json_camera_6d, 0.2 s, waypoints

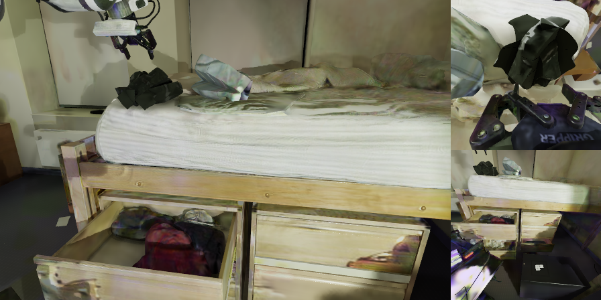R -314 -340 951, 10 60 79, -98 -6 17, 87. Camera 135, 0 -95 -31
{"arm": {"position": [-0.314, -0.340, 0.951], "rotation": [-0.147, 0.798, -0.585, -0.984, -0.058, 0.168], "gripper": 0.087}}

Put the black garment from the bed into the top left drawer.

{"arm": {"position": [-0.313, -0.319, 0.977], "rotation": [-0.138, 0.803, -0.580, -0.985, -0.052, 0.162], "gripper": 0.087}}
